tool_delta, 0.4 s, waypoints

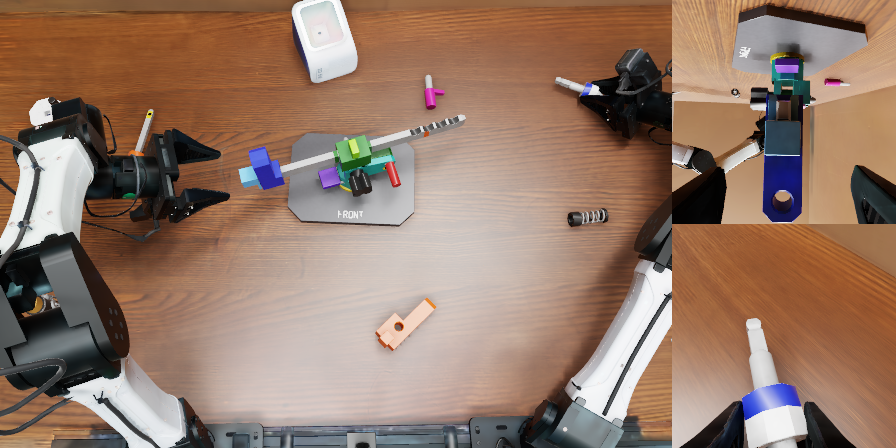R 449 870 526, -65 50 58, 62 -10 78, 30. L -172 750 319, 85 48 22, -26 1 97, 63. Camera 896, 0 95 31, 100 0 0

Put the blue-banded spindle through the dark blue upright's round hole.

R504534430488512499470 L523509483501513512521
